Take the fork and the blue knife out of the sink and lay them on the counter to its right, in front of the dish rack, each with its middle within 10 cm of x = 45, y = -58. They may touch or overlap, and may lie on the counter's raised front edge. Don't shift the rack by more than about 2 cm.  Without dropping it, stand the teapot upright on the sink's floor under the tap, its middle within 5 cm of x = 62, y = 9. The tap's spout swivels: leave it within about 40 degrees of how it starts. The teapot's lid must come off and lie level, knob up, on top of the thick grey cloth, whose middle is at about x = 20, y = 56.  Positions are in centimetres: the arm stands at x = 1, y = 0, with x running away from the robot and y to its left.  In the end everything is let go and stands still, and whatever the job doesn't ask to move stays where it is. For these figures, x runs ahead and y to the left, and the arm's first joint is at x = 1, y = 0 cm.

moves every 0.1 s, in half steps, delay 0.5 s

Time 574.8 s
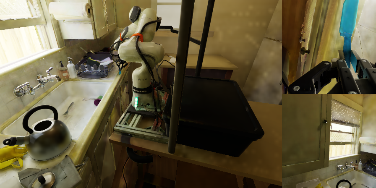C530 R445642611472596497405472485015e509517522

R508496509
R506498508
R504500505
hold
hold
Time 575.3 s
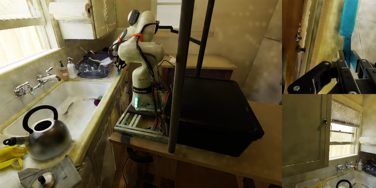C530 R442645613471596497405471485015e506522525

hold
hold
hold
hold
hold
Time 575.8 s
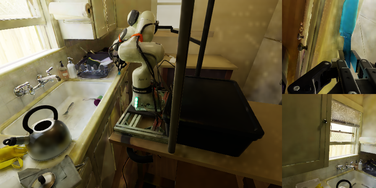C530 R443644615473596497405473485015e506522525

R500500500500502500516
R499500498500502500516
R500500500500502500516
R500500500500502500508
hold
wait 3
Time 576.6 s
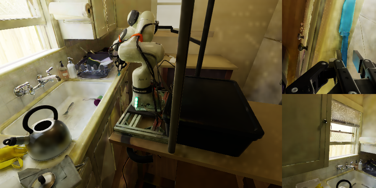C530 R443645615473596497405473485027e506522525

hold
hold
hold
R517472489
R534446482
